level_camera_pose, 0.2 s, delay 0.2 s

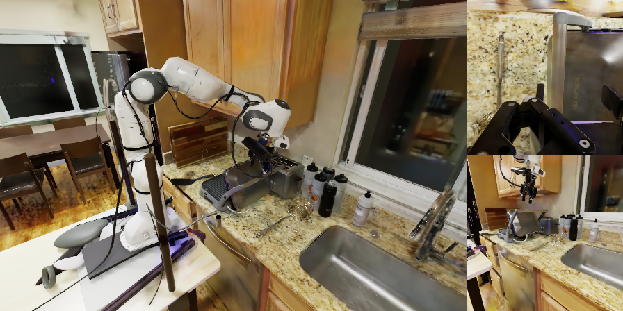R 107 504 884, -23 95 21, -63 -31 72, 66. Camera 1089, 0 44 90, 100 0 0
R527626471477595521437469572066

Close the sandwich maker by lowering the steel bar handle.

R532626469478594525438466571066
